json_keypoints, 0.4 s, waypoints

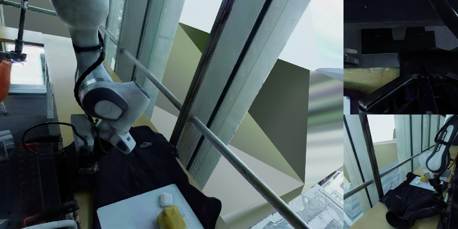R 394 39 72, -45 3 -89, 0 100 3, 1. Camera 305 -414 608, 56 67 -48, 82 -49 29
{"arm": {"points": [447.4, 36.2, 178.8, 393.7, 29.0, 71.2, 393.6, 49.6, 71.8]}}

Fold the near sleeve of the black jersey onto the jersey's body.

{"arm": {"points": [435.6, 35.5, 173.3, 381.9, 28.4, 65.7, 381.9, 48.5, 66.3]}}
